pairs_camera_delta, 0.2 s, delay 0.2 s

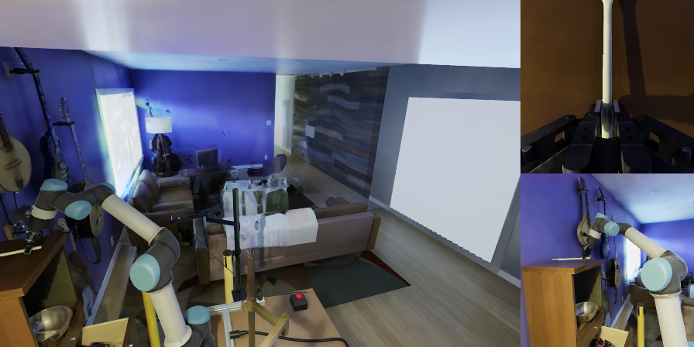R -931 302 1034, -44 89 10, -37 -29 88, 11. Camera 1245, 0 -95 -31

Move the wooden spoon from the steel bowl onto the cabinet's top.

position x=+2 y=+4 z=+1 rotation rx=+0.0 ry=+0.0 rz=+0.1 grip=-10
